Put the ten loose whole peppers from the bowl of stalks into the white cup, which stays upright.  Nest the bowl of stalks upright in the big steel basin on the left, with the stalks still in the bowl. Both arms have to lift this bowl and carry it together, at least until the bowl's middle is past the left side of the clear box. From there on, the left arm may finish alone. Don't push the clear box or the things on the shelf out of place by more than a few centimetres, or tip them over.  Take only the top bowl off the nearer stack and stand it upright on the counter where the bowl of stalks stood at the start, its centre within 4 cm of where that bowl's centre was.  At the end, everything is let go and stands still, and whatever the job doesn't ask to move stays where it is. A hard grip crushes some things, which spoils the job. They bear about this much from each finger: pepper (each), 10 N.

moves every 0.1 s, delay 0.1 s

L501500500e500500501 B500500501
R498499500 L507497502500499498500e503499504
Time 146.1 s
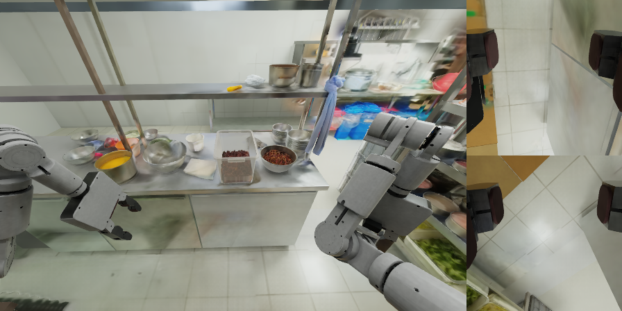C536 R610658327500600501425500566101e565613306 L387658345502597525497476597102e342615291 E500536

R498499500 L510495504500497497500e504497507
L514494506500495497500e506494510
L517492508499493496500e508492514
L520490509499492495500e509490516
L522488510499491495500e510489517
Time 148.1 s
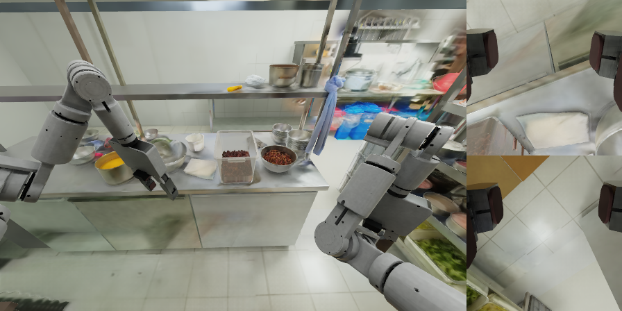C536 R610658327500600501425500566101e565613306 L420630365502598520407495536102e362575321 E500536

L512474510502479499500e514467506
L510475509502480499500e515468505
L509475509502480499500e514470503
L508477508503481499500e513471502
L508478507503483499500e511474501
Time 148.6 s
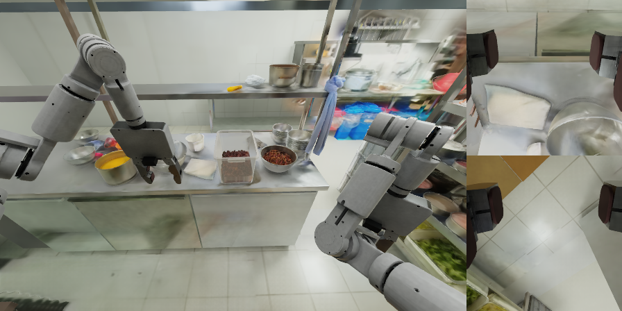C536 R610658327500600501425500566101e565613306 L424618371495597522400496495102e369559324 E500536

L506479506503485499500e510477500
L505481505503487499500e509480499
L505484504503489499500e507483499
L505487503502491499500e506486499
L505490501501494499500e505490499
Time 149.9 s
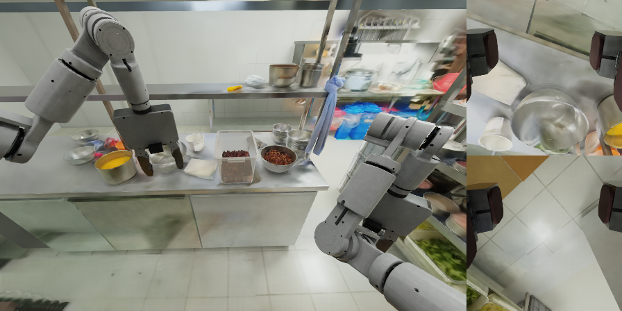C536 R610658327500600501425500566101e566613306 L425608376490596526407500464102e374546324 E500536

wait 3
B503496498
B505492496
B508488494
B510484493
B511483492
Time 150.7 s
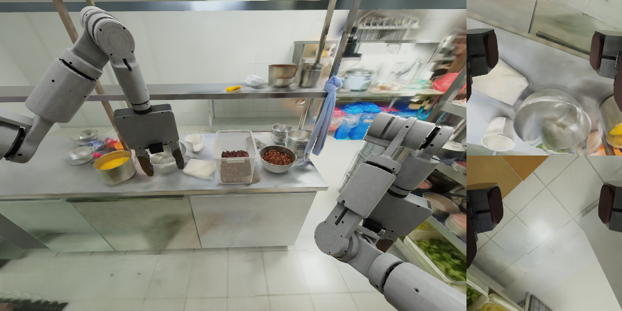C535 R615656327500600501426500567101e570610307 L431605379490596526406500466102e379543327 E500536

B511483492
B511483491
B511483491
B511483491
B511483491
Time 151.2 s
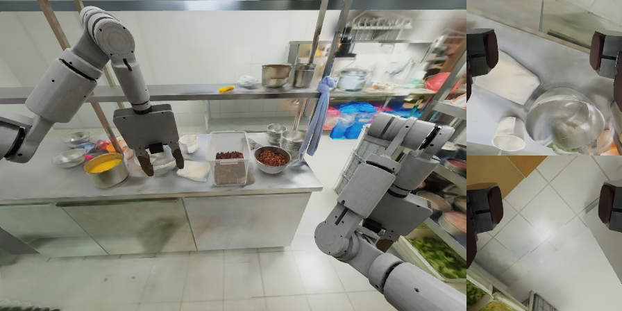C536 R614657320500600501426500568101e569612300 L431607373491596526406500466102e378545323 E500536

B511483491
B511483491
B511483491
B511483491
B511483491
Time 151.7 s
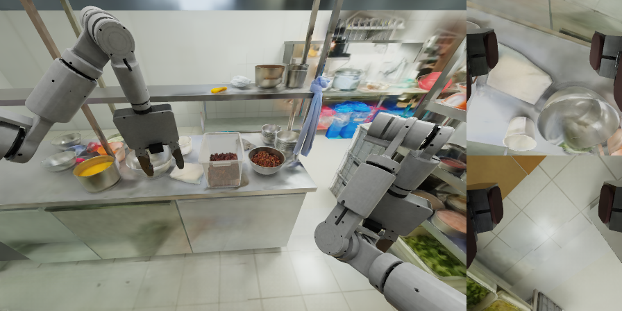C535 R615655326500600501425500567101e571610306 L432605377490596526406500465102e380543326 E500536

B511483491
B511483491
B511484491
B511484491
B511484491
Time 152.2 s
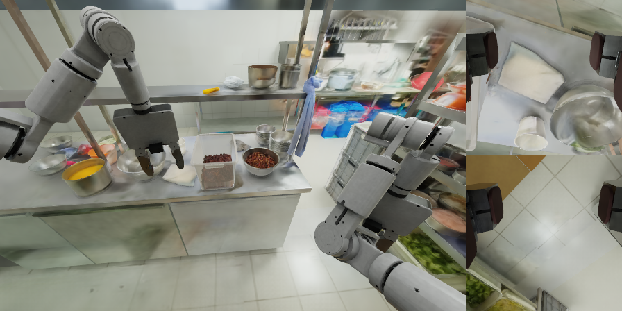C535 R612653326500600501425500567101e568608306 L429602377490596526406500465102e377541326 E500536

B511483491
B511483491
B511483491
B511483491
B511483491
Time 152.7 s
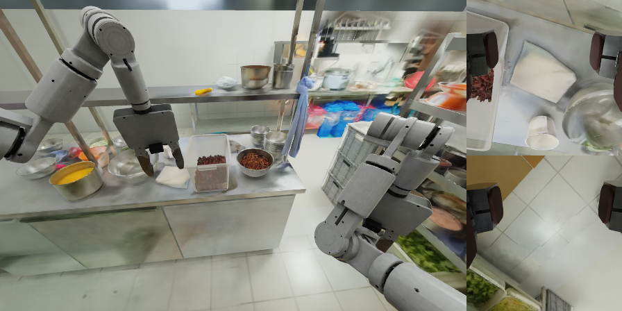C535 R608657329500600501425500567101e563612309 L424607380490596526406500465102e372545329 E500536

B511483491
B511483491
B511483491
B511483491
B511483491
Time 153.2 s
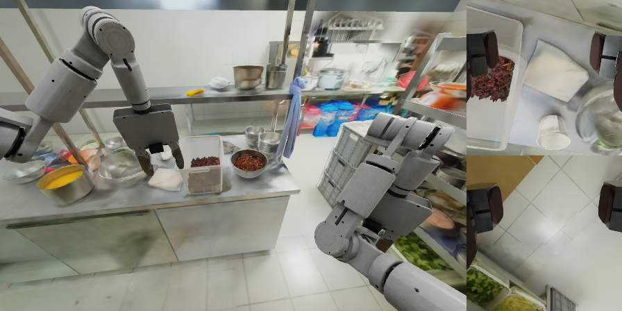C535 R612655326500600501425500567101e567609306 L428604377490596526406500465102e376543326 E500536

B511484491
B511484491
B511484491
B511483491
B511483491
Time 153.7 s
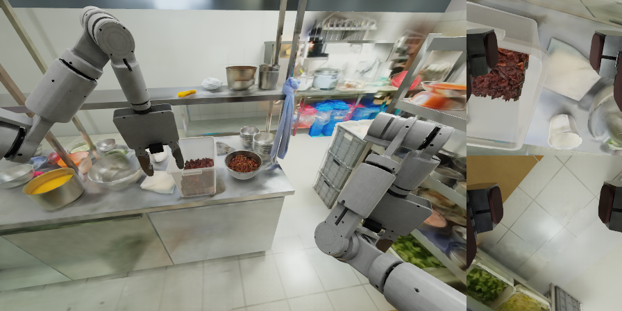C535 R614654326500600501425500567101e569609305 L430604377490596526406500465102e378542325 E500536

B511483491
B511483491
B511483491
B511483491
B511483491
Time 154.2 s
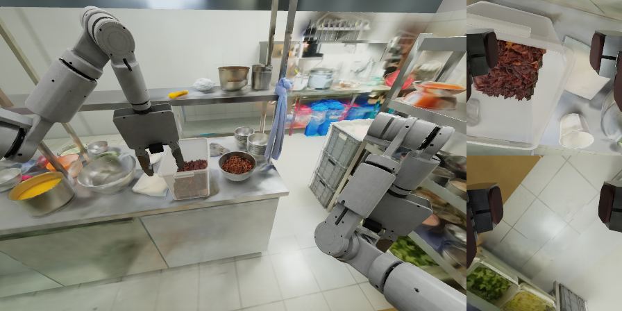C536 R610657326500600501425500566101e566612306 L427607377490596526406500465102e375545325 E500536

B511483490
B511484491
B511484491
B511484491
B511483491
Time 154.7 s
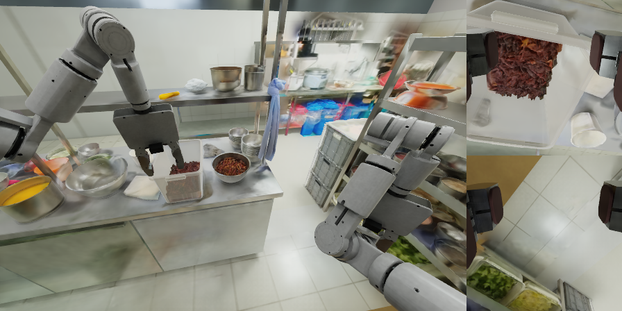C535 R613655327500600501426500567101e569610306 L430604378490596526406500466102e378543327 E500536

B511483491
B511483491
B511483491
B511483491
B511483491
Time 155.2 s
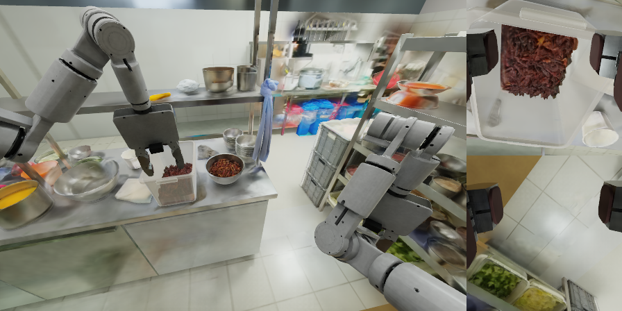C536 R613657326500600501426500567101e568611306 L430606378490596526406500466102e377544327 E500536

B511484491
B512484491
B512484491
B511483491
B511483491
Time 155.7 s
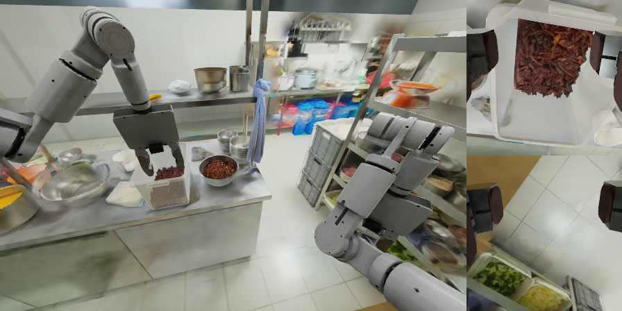C536 R613655326500600501426500567101e569610306 L431605379491596526406500466102e378543328 E500536

B511483491
B511483491
B511483490
B511484491
B511484491
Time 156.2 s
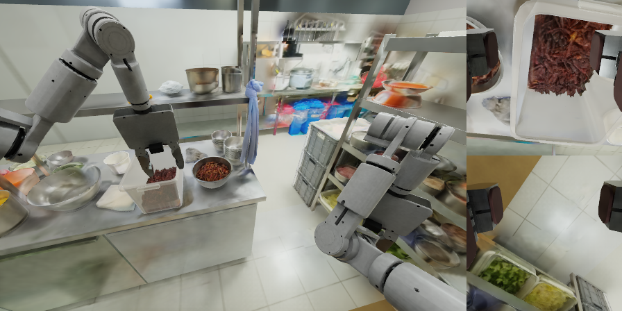C535 R609658327500600501426500567101e565613307 L426608378490596526406500466102e374546327 E500536

B511484491
B511483491
B511483491
B511483491
B511483491
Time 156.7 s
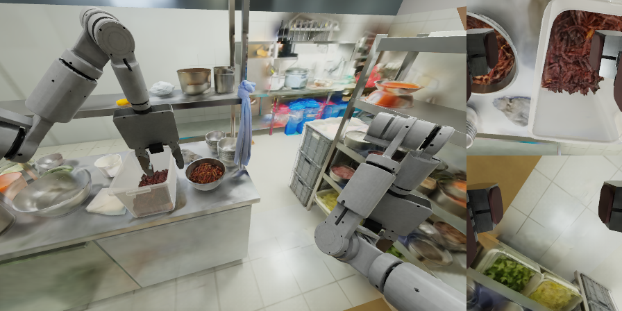C535 R615657326500600501426500568101e570612306 L432607379491596526406500467102e380545329 E500536

B511484491
B511484491
B512484491
B512483491
B512483491
